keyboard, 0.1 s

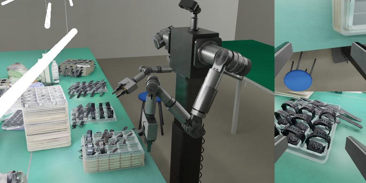R -157 790 2105, -78 46 -42, -49 -3 87, 69. L 49 753 1308, -6 100 5, -16 -6 99, 69. Camera 903, 0 34 94, 100 0 0

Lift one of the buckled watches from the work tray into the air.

R> a6 f2 s1 i2 q3 l1 x14 L> a3 r4 w4 i1 e4 j2 x14
